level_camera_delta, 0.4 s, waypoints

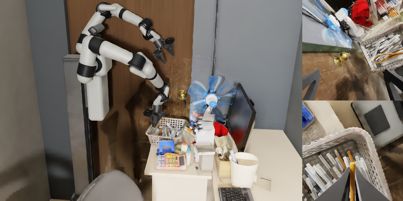R 18 797 1737, -15 98 -14, -81 -4 59, 6. L 108 417 1895, 56 83 -7, -60 34 -72, 89. Camera 909, 0 34 94, 100 0 0

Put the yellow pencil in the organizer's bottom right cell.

R506489495500535496498 L500500500
